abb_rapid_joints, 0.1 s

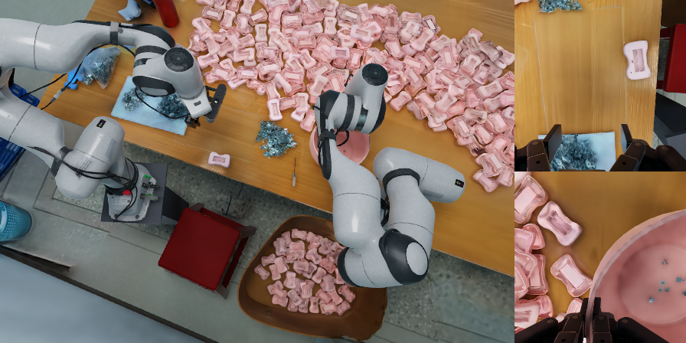R joints -18 -72 65 -168 64 107 85, 246 -297 151, 8 1 -100, -100 6 -8, 9. L joints 69 53 -122 -157 48 112 16, 211 199 185, 0 0 -100, -96 28 0, 69. Camera -248 -21 1293, 24 1 -97, 5 -100 0
T_ROB_R: MoveAbsJ [-18.5,-72.2,64.7,-167.9,63.6,106.9,85.2], vmax, fine, tool0;
T_ROB_R: g_MoveTo 8.6;
T_ROB_L: MoveAbsJ [69.2,53.3,-121.9,-156.8,47.7,112.2,16.3], vmax, fine, tool0;
T_ROB_L: g_MoveTo 68.6;

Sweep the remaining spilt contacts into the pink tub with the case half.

T_ROB_R: MoveAbsJ [-23.2,-68.7,73.1,-168.3,70.2,111.9,83.8], vmax, fine, tool0;
T_ROB_R: g_MoveTo 0.1;
T_ROB_L: MoveAbsJ [69.2,53.4,-121.9,-156.8,47.8,112.2,16.3], vmax, fine, tool0;
T_ROB_L: g_MoveTo 68.2;
